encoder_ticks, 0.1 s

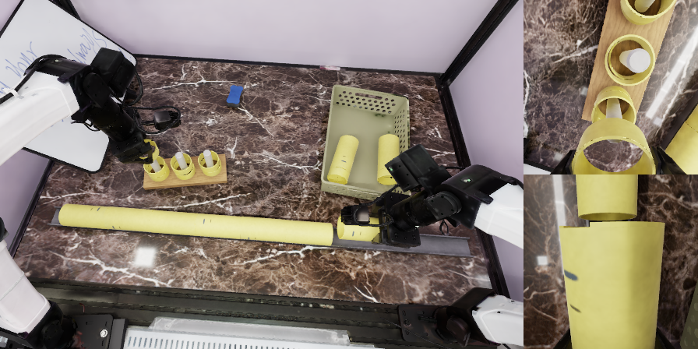R joints 33 75 47 -54 -10 -55, 189 -261 87, 4 23 -97, 99 -10 2, 52. L joints -18 112 96 -67 8 49, 373 254 125, 6 -16 -98, -92 -39 1, 52. Camera 0 5 724, 45 -3 -89, -2 -100 2
2424,2899,2584,1438,1939,1421,52,1840,3319,3141,1280,2136,2600,52

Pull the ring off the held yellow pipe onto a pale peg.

2431,2919,2584,1428,1953,1433,12,1839,3321,3143,1276,2137,2600,11
